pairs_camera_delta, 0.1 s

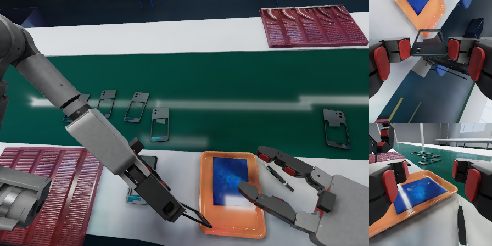R 204 136 508, -79 -39 47, 58 -72 38, 106. L -35 200 433, 58 75 32, 36 12 -92, 57. Camera 615, -10 -49 -87

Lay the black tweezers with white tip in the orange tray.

R: position x=+69 y=+2 z=-1 rotation rx=-1.3 ry=+9.2 rz=+8.4 | L: position x=-6 y=-3 z=-11 rotation rx=-9.2 ry=-10.5 rz=+2.3 grip=-11
